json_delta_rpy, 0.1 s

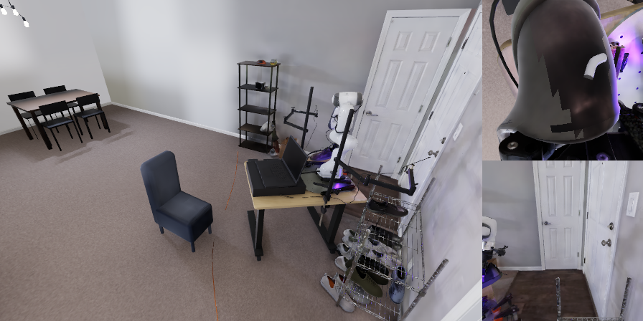R 95 249 108, -32 -20 -93, -18 -95 26, 7. Camera -1028 -1585 1211, 9 85 -52, 99 -11 0

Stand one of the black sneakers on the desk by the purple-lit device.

{"arm": {"position": {"x": 2.4, "y": -0.1, "z": -7.1}, "rotation": {"roll": 0.0, "pitch": 0.1, "yaw": -0.1}, "grip": 0.00}}
